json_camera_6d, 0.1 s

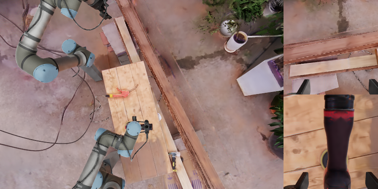R -48 230 1202, -1 17 98, 3 98 -17, 87. L -220 -557 1144, 45 3 89, 25 96 -16, 87. Camera 2148, 0 -17 -99
{"right": {"position": [-0.048, 0.230, 1.202], "rotation": [0.999, -0.030, 0.010, 0.032, 0.984, -0.174], "gripper": 0.087}, "left": {"position": [-0.220, -0.557, 1.144], "rotation": [0.856, -0.295, -0.425, 0.249, 0.955, -0.161], "gripper": 0.087}}

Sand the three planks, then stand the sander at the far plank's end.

{"right": {"position": [-0.048, 0.233, 1.212], "rotation": [0.999, -0.031, 0.011, 0.032, 0.984, -0.174], "gripper": 0.087}, "left": {"position": [-0.220, -0.557, 1.144], "rotation": [0.856, -0.295, -0.425, 0.249, 0.955, -0.161], "gripper": 0.087}}
